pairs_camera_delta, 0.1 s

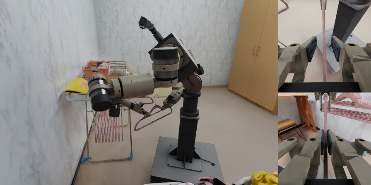R 184 120 1281, -68 54 -49, -68 -24 69, 6. L 52 152 1162, 58 40 71, 67 25 -69, 29. Base. Head 14 65. Camera 534, 0 -94 -34

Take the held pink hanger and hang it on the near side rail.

R: position x=+0 y=+0 z=+0 rotation rx=+0.0 ry=+0.1 rz=+0.0 grip=-6 | L: position x=-12 y=-20 z=-22 rotation rx=+2.5 ry=+0.8 rz=-2.6 grip=+1 | base forward=+0 left=+0 turn_left=+0.0 | head pan=-0.1 tilt=+0.0
